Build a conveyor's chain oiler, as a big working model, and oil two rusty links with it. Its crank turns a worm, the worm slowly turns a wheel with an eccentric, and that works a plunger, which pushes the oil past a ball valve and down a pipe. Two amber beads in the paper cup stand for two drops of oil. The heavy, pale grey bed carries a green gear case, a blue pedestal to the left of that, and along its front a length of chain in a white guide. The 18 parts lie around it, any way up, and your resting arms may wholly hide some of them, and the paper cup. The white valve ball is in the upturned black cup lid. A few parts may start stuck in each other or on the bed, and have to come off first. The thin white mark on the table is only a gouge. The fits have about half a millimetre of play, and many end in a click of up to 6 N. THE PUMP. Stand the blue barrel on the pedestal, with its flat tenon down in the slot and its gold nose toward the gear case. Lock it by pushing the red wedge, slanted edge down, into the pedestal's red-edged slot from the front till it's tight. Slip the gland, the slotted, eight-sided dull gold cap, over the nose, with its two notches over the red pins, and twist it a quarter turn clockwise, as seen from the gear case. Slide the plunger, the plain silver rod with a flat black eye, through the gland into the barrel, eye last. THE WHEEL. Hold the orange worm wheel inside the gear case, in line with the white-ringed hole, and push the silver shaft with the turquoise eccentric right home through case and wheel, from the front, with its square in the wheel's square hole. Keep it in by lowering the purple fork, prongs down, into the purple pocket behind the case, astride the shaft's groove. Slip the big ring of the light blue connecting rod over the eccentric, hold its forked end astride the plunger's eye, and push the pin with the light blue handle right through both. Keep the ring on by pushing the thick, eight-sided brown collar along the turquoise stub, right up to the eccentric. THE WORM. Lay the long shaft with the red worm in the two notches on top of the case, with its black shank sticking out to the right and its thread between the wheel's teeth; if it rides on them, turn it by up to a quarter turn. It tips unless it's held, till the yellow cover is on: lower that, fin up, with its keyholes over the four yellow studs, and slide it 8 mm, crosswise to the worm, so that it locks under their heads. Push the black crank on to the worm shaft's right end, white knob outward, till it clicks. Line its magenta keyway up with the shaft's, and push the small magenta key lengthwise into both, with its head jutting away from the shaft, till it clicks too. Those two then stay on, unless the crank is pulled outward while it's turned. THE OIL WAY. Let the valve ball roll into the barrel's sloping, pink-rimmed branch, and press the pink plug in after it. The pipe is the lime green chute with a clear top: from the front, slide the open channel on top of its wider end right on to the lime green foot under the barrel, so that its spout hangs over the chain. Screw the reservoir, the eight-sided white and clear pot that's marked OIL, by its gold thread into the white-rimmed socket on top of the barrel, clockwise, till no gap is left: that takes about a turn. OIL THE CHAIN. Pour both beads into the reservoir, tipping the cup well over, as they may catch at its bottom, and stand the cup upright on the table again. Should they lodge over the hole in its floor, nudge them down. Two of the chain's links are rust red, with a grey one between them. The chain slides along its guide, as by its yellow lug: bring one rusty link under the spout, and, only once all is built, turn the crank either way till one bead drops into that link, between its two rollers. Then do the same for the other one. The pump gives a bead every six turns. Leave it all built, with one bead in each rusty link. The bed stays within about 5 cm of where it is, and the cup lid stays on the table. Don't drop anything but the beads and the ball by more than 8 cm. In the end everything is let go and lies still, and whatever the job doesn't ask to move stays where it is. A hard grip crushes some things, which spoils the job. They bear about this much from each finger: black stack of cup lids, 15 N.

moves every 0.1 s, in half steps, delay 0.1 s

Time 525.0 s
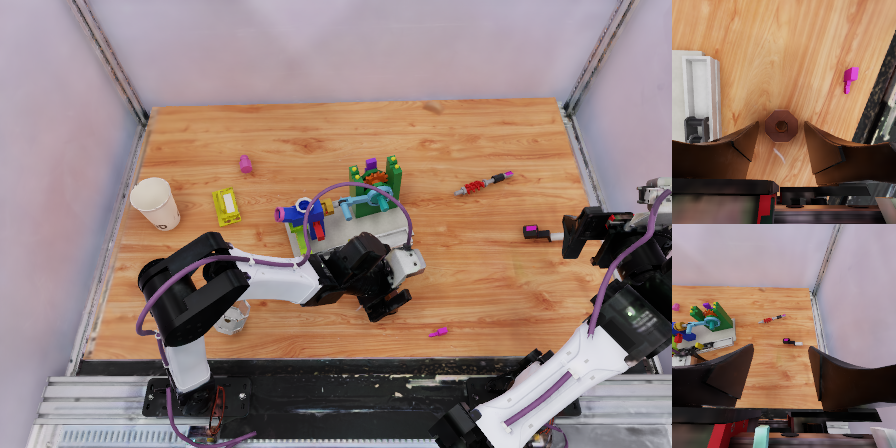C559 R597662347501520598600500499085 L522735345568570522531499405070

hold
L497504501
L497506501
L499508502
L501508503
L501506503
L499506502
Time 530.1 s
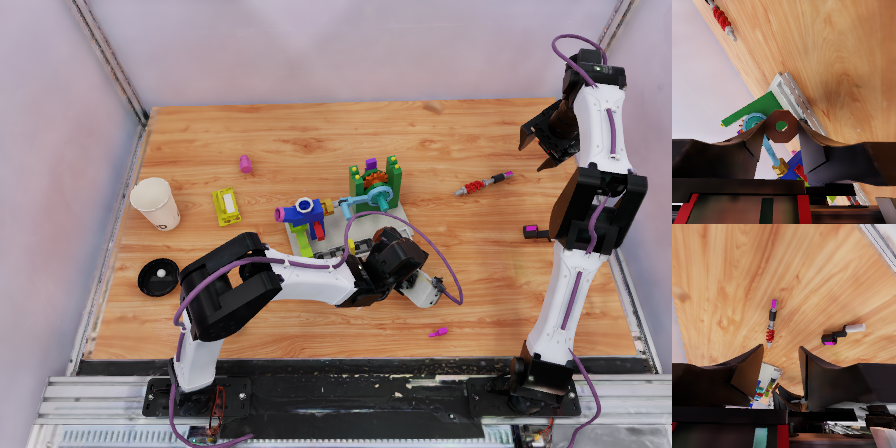C559 R601709413506597524552517417054 L523725371536563568456576453051

R473562524484516491500 L515456522527506509490
R471568516483516490500 L514456524526506510490
R475562507483518490500 L515456522526504510490
R481554512486518488500 L515456522526504510490
R478552511488516489500 L514456520526504508490
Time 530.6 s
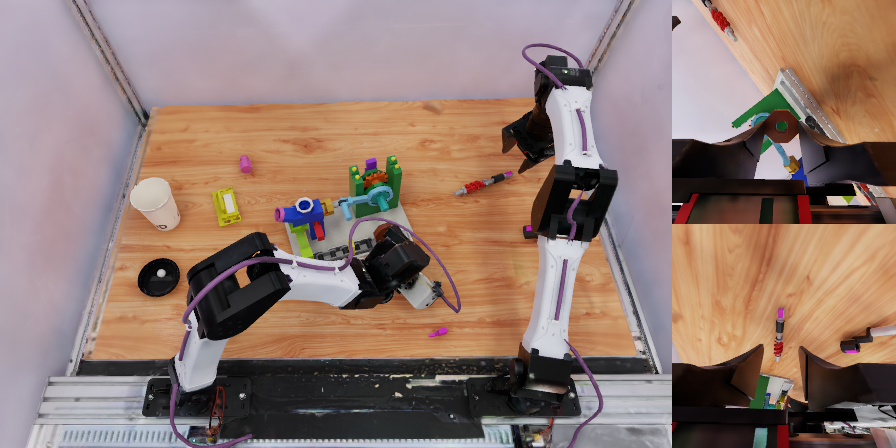C559 R596720420512598517544511411054 L523724374532560573445575463051

R480550503485512489500 L512456519522504506490
R487536495487510490500 L511456518518502501490
R496522491491506492500 L508458523520502505490
R499514481490504494500 L508460527521502507490
R499508481491502492500 L506462531523502508490
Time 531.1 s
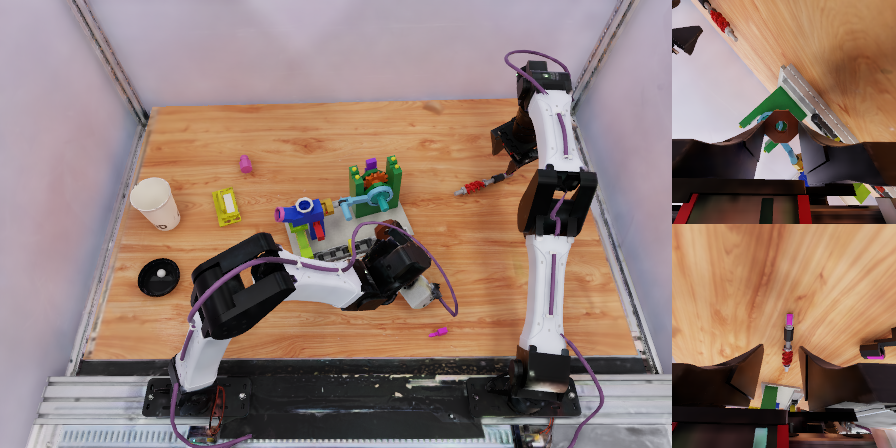C559 R593727423515598514539508408054 L523723375530557576438572470051

R499508481491500492500 L504460534523500508490
R499508481491500492500 L502458533522500506490
R498506483491500495500 L502458533518498501490
R496504486495500497500 L501458535515498497490
R499500493 L500460532512498495490
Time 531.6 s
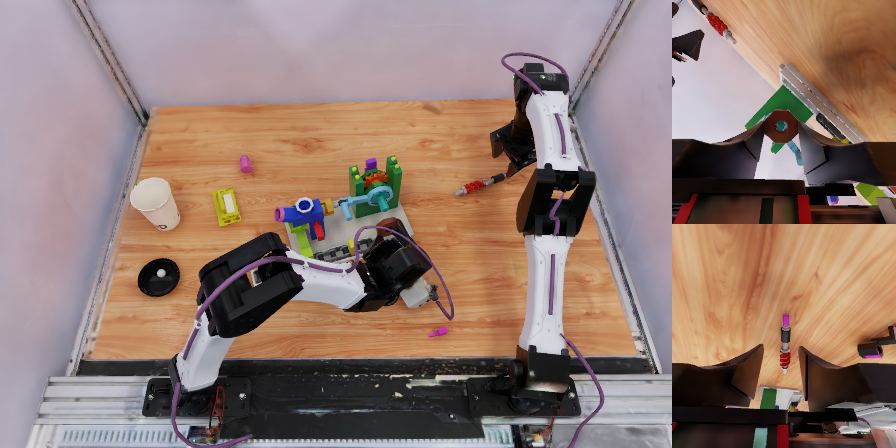C559 R593728422518598512539504408054 L524724377528554579431568477051

R500498496 L500460528511496493490
R502480505 L503462523509496492490
R501476510507500499500 L505464519509498492490
R500478512507500499500 L505464519509498492490
R501486510 L504466518509498492490
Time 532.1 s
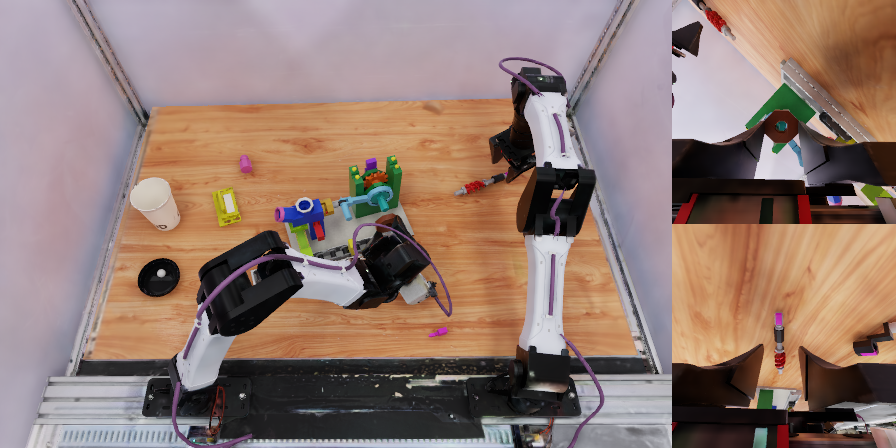C559 R593729420518598508539501408054 L524723379528553580430568478051

R501492507 L503468515507496492490
L502472513506496494490
L501478507505498496490
L499488502
R500504500 L497494501
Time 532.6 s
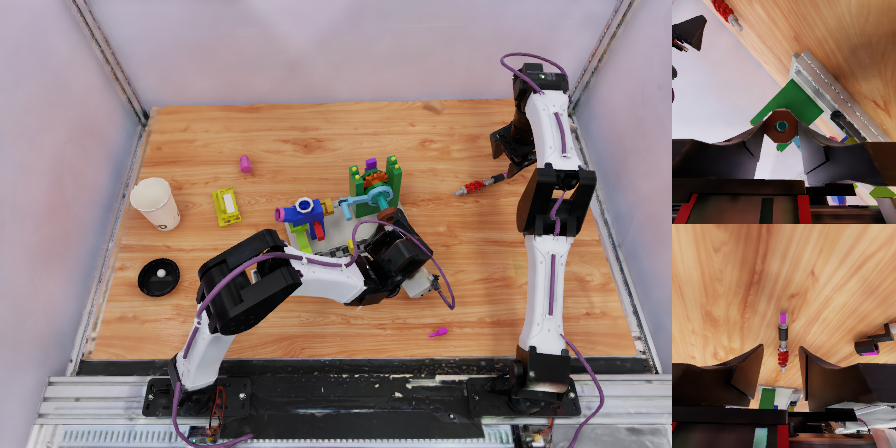C559 R593727421518598511539503408054 L525719381528550582433571480051

R499508497 L497496498
R499510497 L497496498
R499512497 L497498498
R500512496 L497498498
R499512497 L497498498
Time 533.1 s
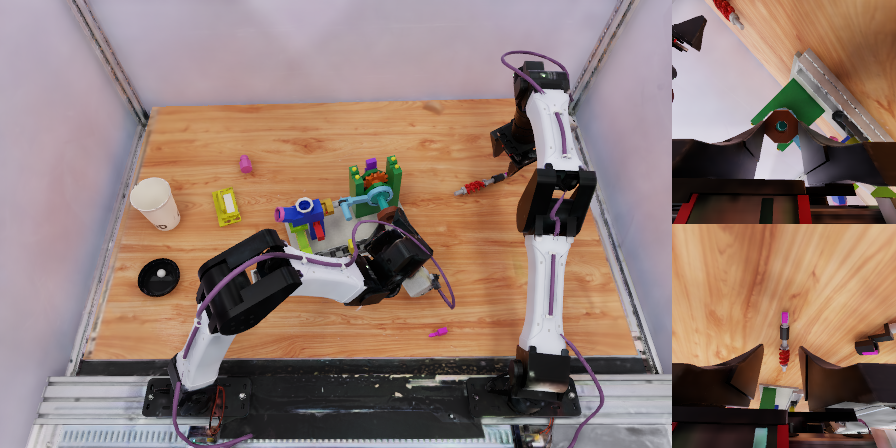C559 R593726422519598512539504408054 L525719381528549582433571480051

R499512497 L497498498
R499512497 L497498498
R499512497 L497500498
R499512497 L497504498
R500512496 L497508498
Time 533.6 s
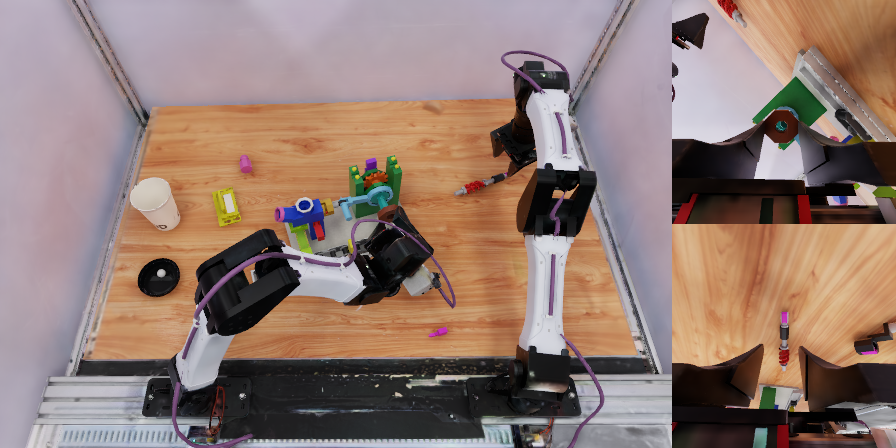C559 R593726421519598512538504408054 L525718381529549582434572481051

R500512496 L497508498
R499508497 L497508498
R499504497 L498506499
R499504497 L498504499
hold
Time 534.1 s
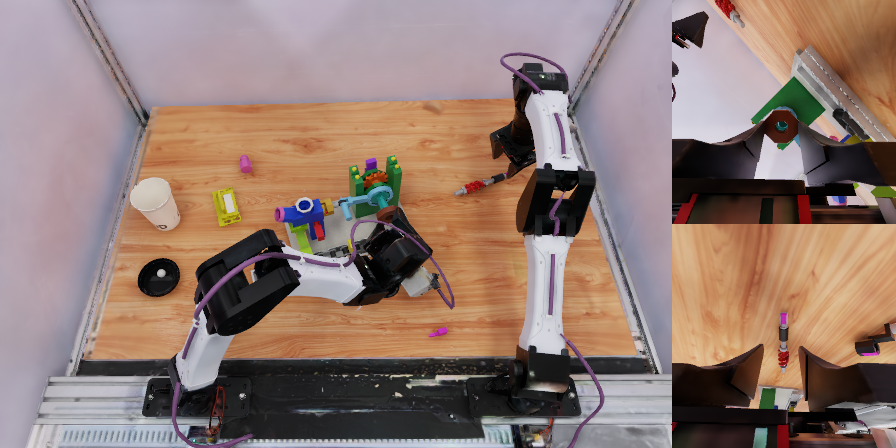C559 R593728421518598511538503408054 L524718381528549582433572480051

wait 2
L496502502501500503490
L492502507502500504490
L492502507
L494500506
L501496503
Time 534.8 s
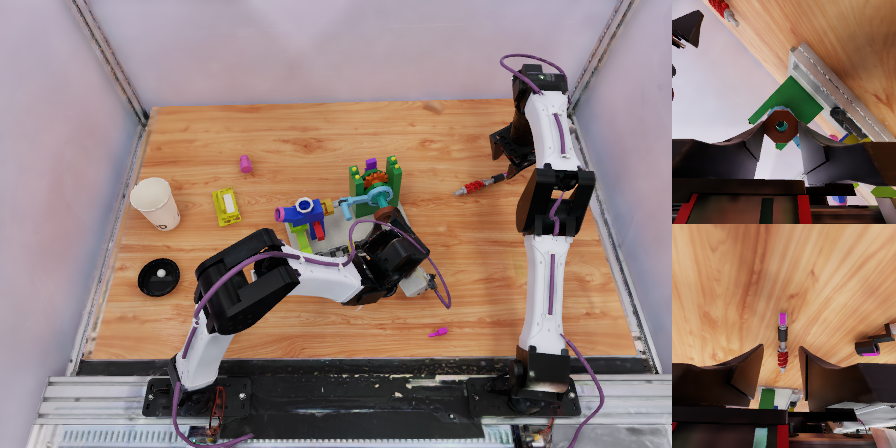C559 R593728421518598510538502408054 L523719381527550582431570480051

L504494500
L504494500
L504496500
hold
hold
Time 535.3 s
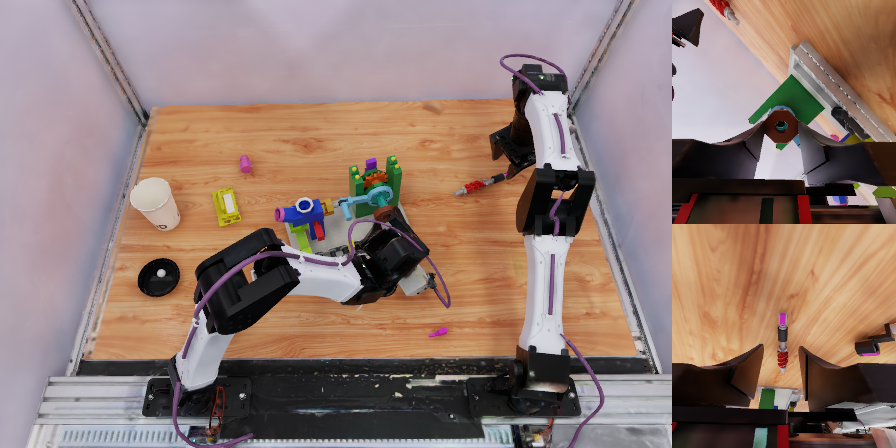C559 R593728421518598510538502408054 L523719382528549583432571481051

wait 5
L498502503
L498502508
L496502511
L497502514
L496502516
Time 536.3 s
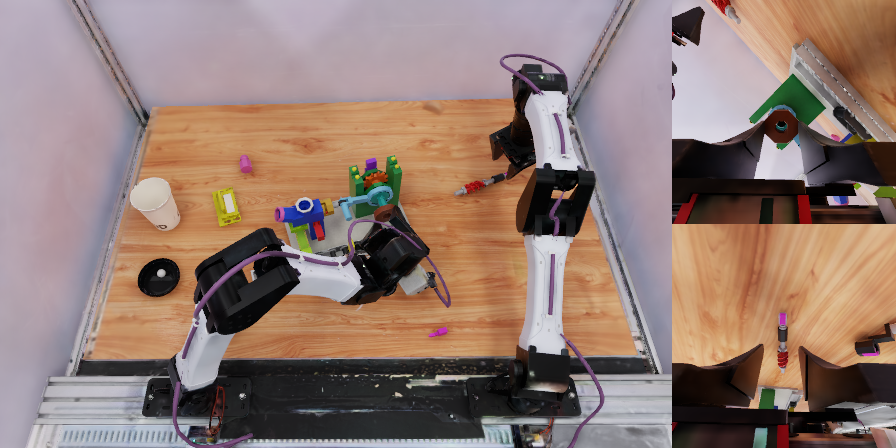C559 R593728421518598510538502408054 L523718382527548583432571481051

L497502517
L495502520
L495502525
L494502522
L494502522
